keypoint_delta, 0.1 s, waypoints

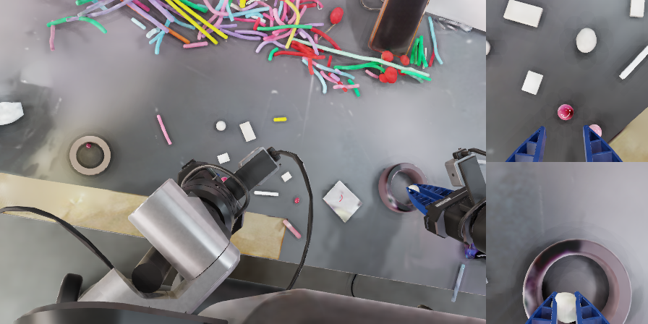R 544 795 94, -20 88 42, 90 0 43, 12. L 186 809 94, 35 88 32, 68 0 -74, 27. Camera 855, 26 95 16, 96 -27 0

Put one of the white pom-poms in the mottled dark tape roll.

R500525515504500502496500498 L505520505503500497497500503
